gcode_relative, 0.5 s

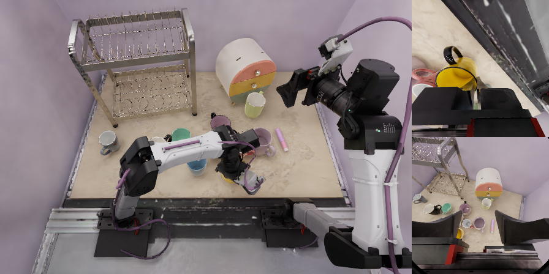R 301 -241 421, 89 37 -26, 39 -92 -1, 89. L 141 -78 97, -26 -23 -94, -72 69 3, 5. Camera -114 10 858, 49 -1 -87, 0 -100 1

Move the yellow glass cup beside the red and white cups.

T2 G91 G1 X-0.2 Y0.4 Z-16.0 A-0.2 B0.1 C0.3 S0.0
